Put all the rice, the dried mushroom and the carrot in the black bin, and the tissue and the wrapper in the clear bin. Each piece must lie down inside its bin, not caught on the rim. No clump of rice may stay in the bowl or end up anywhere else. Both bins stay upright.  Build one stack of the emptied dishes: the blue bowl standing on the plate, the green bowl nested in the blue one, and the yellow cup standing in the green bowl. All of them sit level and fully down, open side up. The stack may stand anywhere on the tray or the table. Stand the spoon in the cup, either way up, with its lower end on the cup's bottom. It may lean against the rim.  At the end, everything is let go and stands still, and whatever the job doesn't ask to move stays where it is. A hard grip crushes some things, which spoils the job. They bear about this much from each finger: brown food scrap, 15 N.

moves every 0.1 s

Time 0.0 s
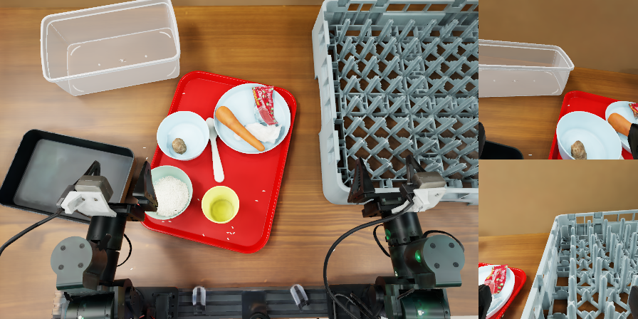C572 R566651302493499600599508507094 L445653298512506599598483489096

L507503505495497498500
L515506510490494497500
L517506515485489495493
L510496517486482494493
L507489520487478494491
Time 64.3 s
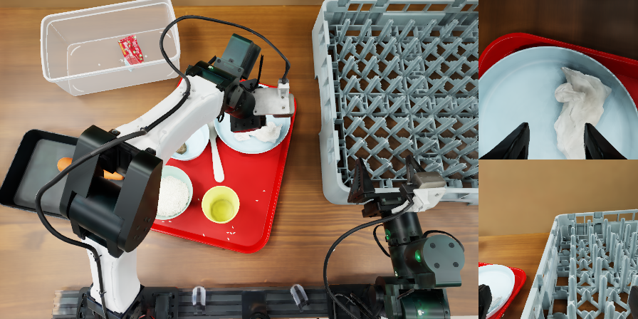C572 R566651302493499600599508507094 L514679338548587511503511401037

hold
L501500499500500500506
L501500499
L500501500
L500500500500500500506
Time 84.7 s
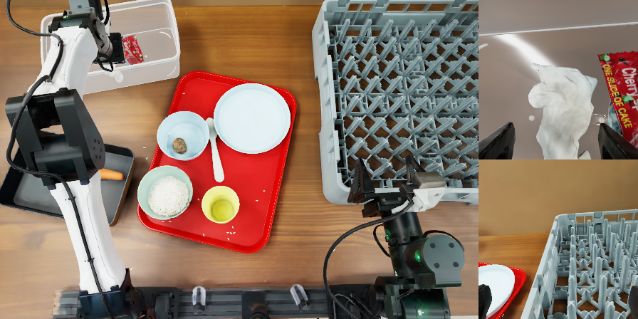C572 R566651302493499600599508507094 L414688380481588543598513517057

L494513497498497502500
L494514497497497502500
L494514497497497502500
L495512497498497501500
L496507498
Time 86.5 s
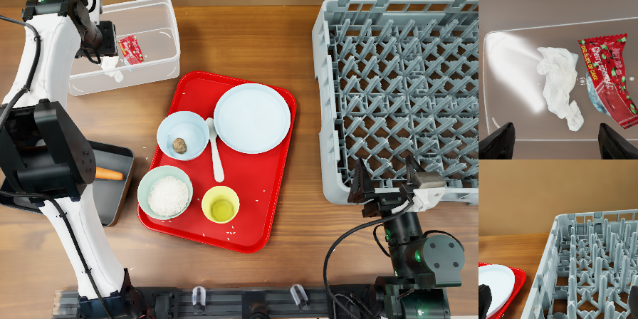C572 R566651302493499600599508507094 L418669372490589544599506512057

L526456465504513489500
L527463464504513490500
L528477463503513490496
L528489462503512490500
L528494462503512490500
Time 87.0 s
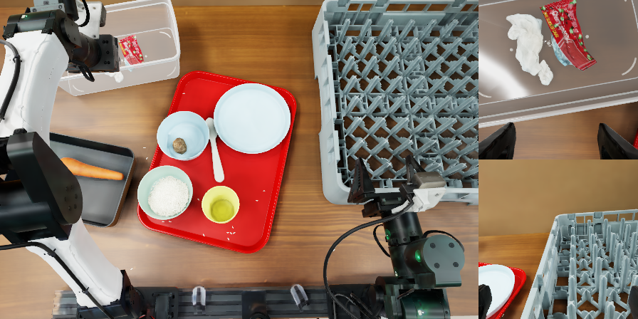C572 R566651302493499600599508507094 L427663358505589545600494500056

L528497461503512490500
L528497462504511491500
L528498463504511491500
L529499463504511491493
L530500463504512491493
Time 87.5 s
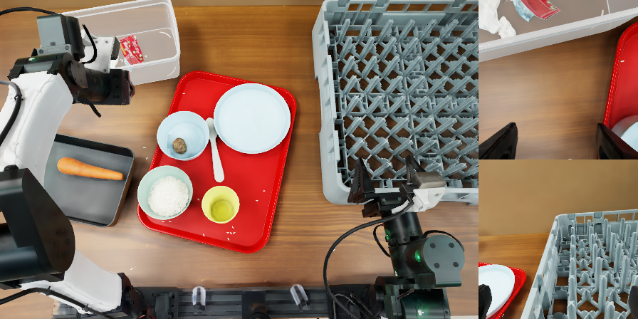C572 R566651302493499600599508507094 L435668342518588543598484491052

L529500464504511491500
L523496474504509493500
L521495479504509494495
L520495481504508494495
L520496481504508494500
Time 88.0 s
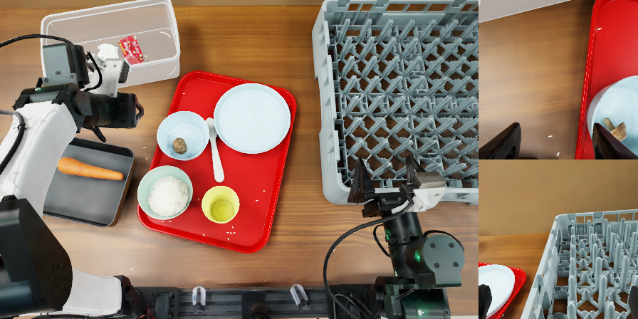C572 R566651302493499600599508507094 L440671333526587542597478486049

L519495483504508495500
L518494486504507496500
L517494488504507496500
L515494489504507496500
L514494489503506496500
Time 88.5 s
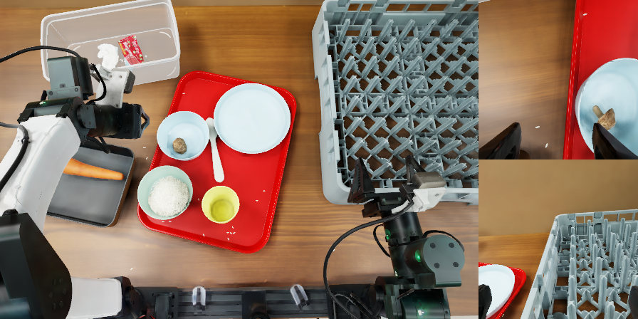C572 R566651302493499600599508507094 L443673328530586542595475483049

L514494489503506496500
L514494490504506496500
L512493492504506497500
L511492494504505497500
L510491496504505498500
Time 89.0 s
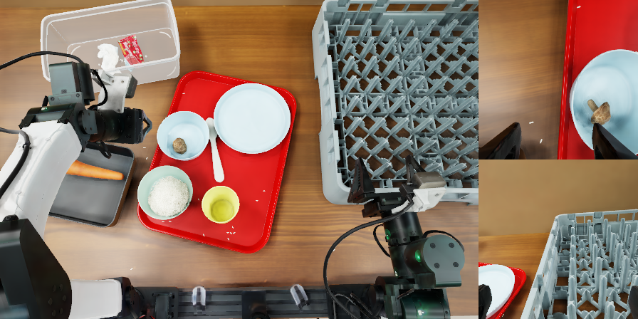C572 R566651302493499600599508507094 L445673327532585541595474481048

L510492496504505498500
L509492496503505498500
L509492496503504498500
L508493497503504498500
L505497497501503499500
L502499498
